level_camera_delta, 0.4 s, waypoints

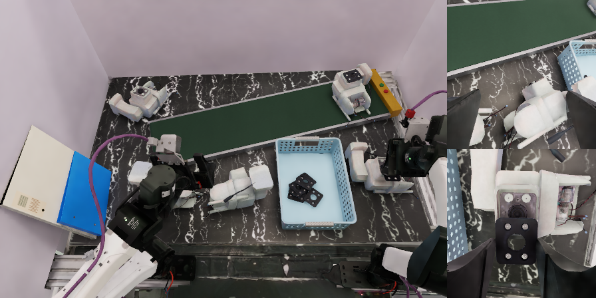R 445 832 429, -6 84 53, 100 8 -1, 44. L -110 737 410, 31 28 91, 92 -31 -22, 92. Camera 968, -4 85 52, 100 5 0

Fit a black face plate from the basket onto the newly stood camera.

R501497527506501499493 L500500500500500500500
